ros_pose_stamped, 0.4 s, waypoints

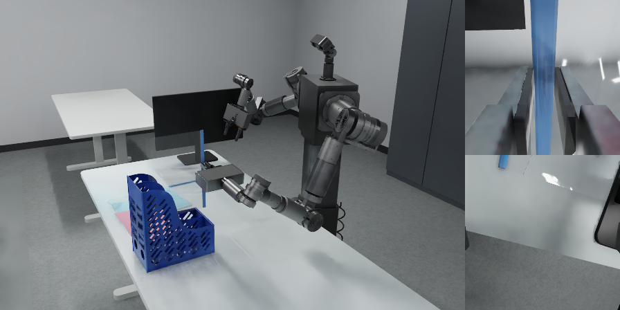R 377 -414 198, 31 1 -95, 61 -76 20, 80. L 552 312 318, 41 -91 8, 91 41 1, 11. Camera 615 1835 913, -10 -93 -34, -99 11 0
right_pose: {position: {x: 0.3773, y: -0.4140, z: 0.1980}, orientation: {x: 0.927, y: 0.340, z: 0.150, w: 0.051}}
right_gripper: {position: 0.0800}
left_pose: {position: {x: 0.5522, y: 0.3123, z: 0.3177}, orientation: {x: 0.369, y: 0.568, z: -0.397, w: 0.619}}
left_gripper: {position: 0.0112}

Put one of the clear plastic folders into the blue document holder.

right_pose: {position: {x: 0.3765, y: -0.4153, z: 0.1963}, orientation: {x: 0.927, y: 0.340, z: 0.150, w: 0.051}}
left_pose: {position: {x: 0.5944, y: 0.3293, z: 0.3192}, orientation: {x: 0.363, y: 0.574, z: -0.393, w: 0.621}}
left_gripper: {position: 0.0000}
